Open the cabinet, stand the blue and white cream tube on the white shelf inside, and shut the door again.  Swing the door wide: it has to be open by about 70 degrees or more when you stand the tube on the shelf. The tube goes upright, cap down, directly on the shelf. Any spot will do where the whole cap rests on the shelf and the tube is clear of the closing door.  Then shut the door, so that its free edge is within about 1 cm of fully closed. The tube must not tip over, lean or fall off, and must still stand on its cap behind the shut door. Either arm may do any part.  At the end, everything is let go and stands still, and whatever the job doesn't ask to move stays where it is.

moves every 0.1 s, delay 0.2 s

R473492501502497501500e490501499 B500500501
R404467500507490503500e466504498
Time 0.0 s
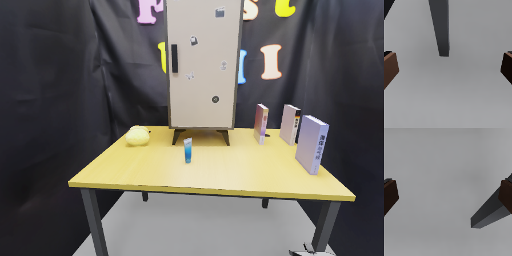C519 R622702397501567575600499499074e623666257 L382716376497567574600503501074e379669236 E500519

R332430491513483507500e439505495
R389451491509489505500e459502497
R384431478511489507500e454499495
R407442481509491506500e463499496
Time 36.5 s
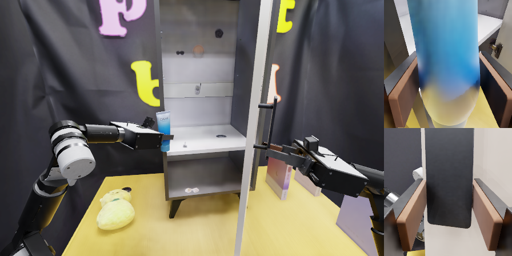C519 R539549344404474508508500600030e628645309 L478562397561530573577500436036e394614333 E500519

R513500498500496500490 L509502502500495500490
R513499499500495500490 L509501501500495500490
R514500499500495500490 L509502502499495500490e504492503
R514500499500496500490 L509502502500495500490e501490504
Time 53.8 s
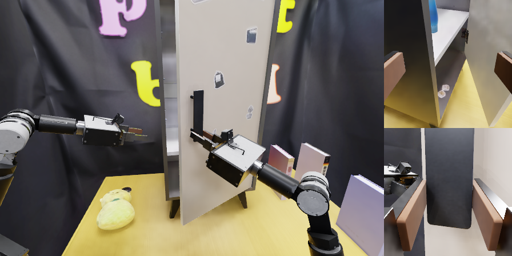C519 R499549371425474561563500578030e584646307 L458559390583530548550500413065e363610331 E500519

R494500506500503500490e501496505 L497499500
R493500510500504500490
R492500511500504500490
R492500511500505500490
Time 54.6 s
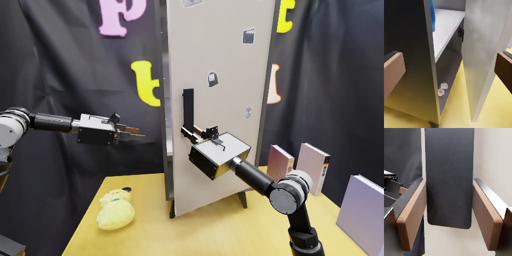C519 R493549380434474570573500569030e576644306 L456559390584530545547500412065e361609331 E500519

R496500507500503500490
R494500511499504500490
R493500512499505500490e496493505
R494500512500505500490e499492507
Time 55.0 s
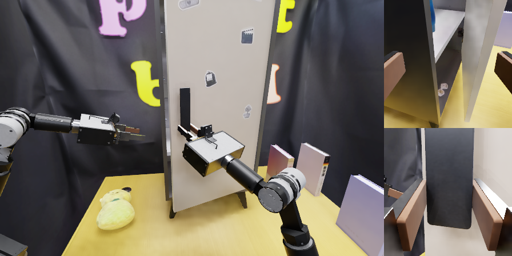C519 R490549384438474574577500564030e574642308 L456559390584530545547500412065e362610331 E500519

R494500512500504500490
R494500511500504500490
R494500510500504500490
R495500508500503500490e499493506
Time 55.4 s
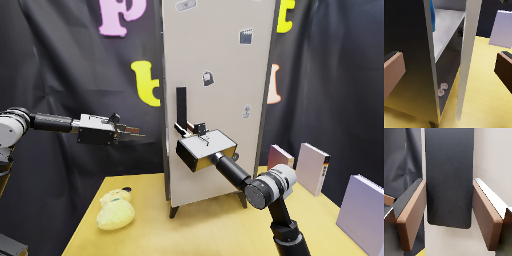C519 R488549389444474578581500558030e571640309 L456559390584530545547500412065e362610331 E500519

R496500507500503500490e503493508
R497500508500503500490
R497500508500503500490 Le506502501
R497500507 Le507502501
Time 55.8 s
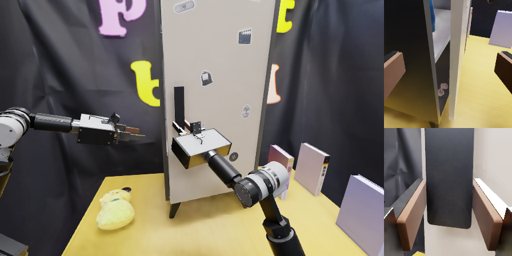C519 R486549393448474581584500554030e570637310 L456559390584530545547500412065e363610331 E500519

R497500506499502500490e501494506
R498500506499503500490e502493507
R498499505
R498500505500501500490
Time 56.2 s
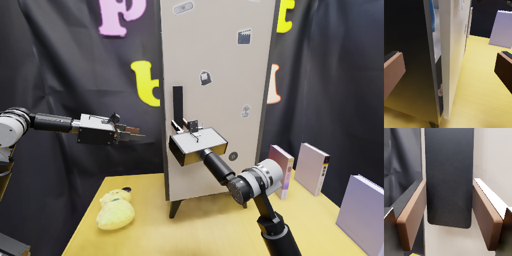C519 R485549396451474583586500550030e568636310 L456559390584530545547500412065e364610331 E500519

R498500504
R498500503500502500490
R499500503
R499500503e504495506
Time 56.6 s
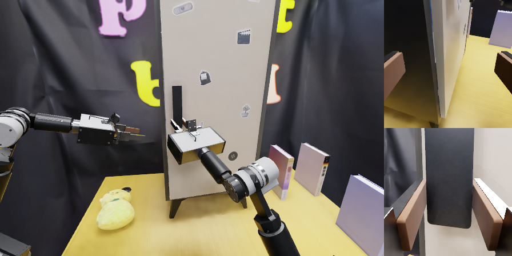C519 R484549399453474585588500548030e568634311 L456559390584530545547500412065e364610331 E500519

R499500503500501500490e505495508
R499499503
R499499502
R499500502500501500490
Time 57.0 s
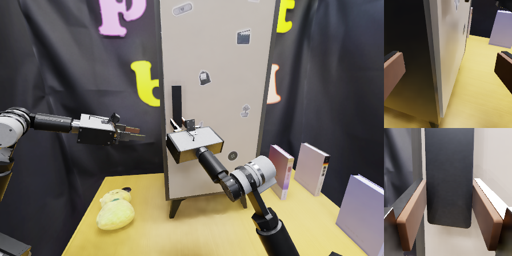C519 R484549400455474585588500547030e568633312 L456559390584530545547500412065e364611331 E500519

R499500502 Le506501501
R499500502 Le507502501
R499500502500501500490
R499500502
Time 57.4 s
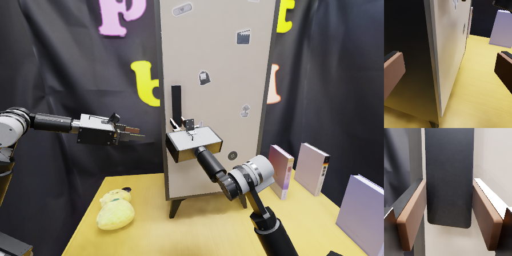C519 R483549401456474586589500546030e567633313 L456559390584530545547500412065e365611331 E500519

R499500502e504495506
R499500502500501500490e504495506
R499499502
R499500502
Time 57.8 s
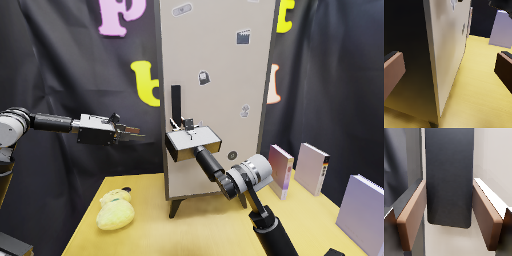C519 R483549402457474586589500545030e567632313 L456559390584530545547500412065e366611331 E500519

hold
hold
hold
hold
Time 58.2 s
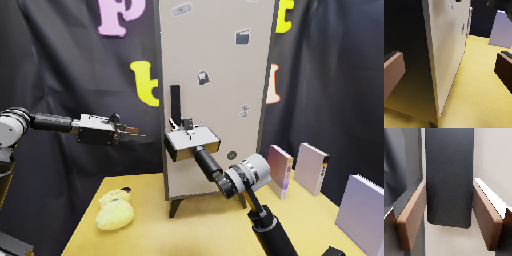C519 R483549402457474586590500544030e567631314 L456559390584530545547500412065e366611331 E500519

R500500500500501500529
R500500500500501500529
R500499500499500500511
hold
hold
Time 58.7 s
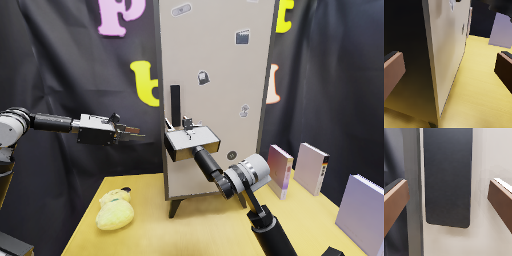C519 R483549402458474587590500544058e567631314 L456559390584530545547500412065e366611331 E500519

hold
R502500494
R505501489
R506501488
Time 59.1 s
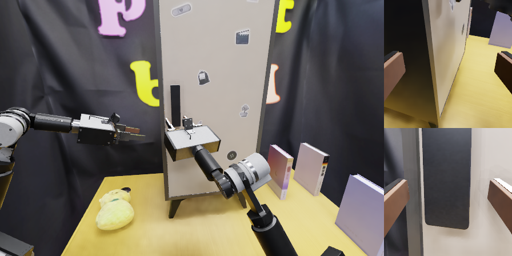C519 R483549402458474587590500544058e567631314 L456559390584530545547500412065e366611331 E500519

R506500489
R505500490
R504501490e507503502
R504501491e508502503
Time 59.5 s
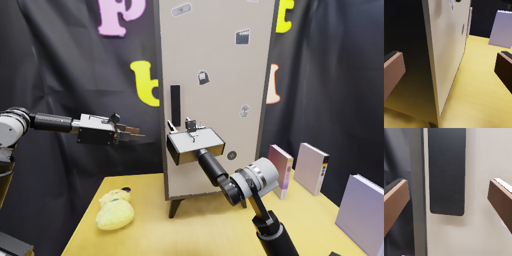C519 R486549397458474587590500544058e568634312 L456559390584530545547500412065e366611331 E500519

R503499495
R502494496
R503490494
R503488493
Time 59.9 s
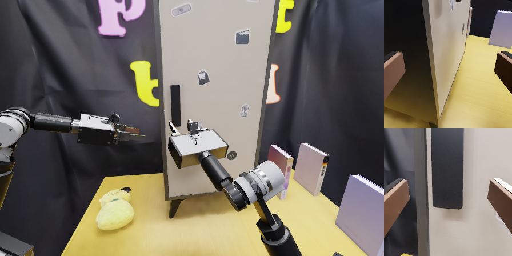C519 R487549394458474587590500543058e570634313 L456559390584530545547500412065e366611331 E500519

R503487494
R503487494
R503488493
R502493496
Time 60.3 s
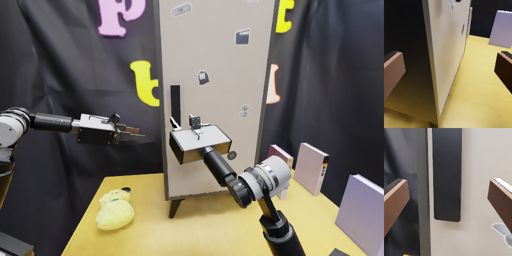C519 R488544391458475587590500543058e569632314 L456559390584530545547500412065e366611331 E500519

R500497499
hold
hold
hold
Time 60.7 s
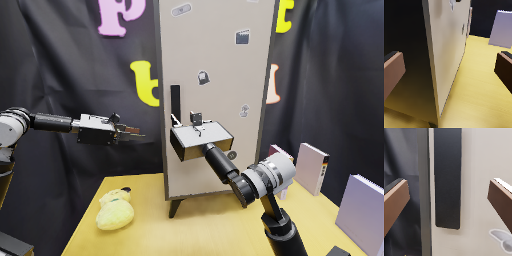C519 R489542390458474587590500544058e568631315 L456559390584530545547500412065e366611331 E500519

hold
hold
hold
hold
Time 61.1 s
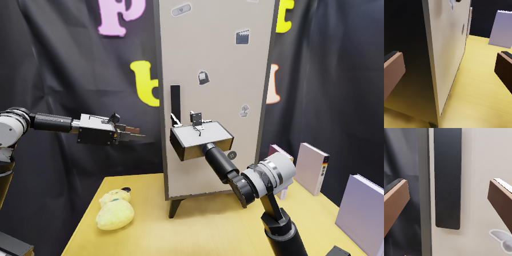C519 R489542390458474587590500544058e568630315 L456559390584530545547500412065e366611331 E500519

hold
hold
hold
hold
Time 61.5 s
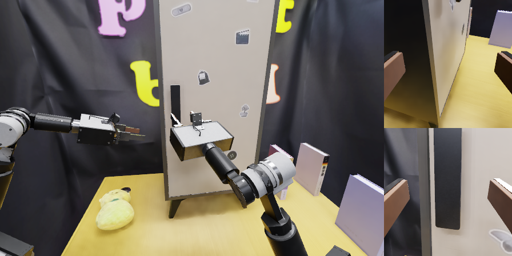C519 R489542390458474587590500544058e568630315 L456559390584530545547500412065e366611331 E500519

hold
hold
hold
hold
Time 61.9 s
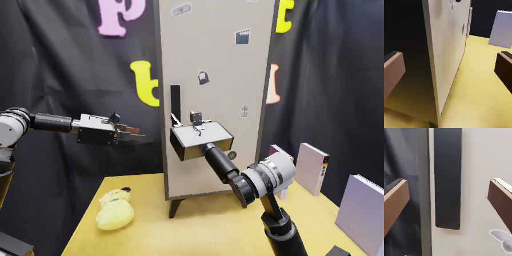C519 R489542390458474587590500544058e568630315 L456559390584530545547500412065e366611331 E500519

done
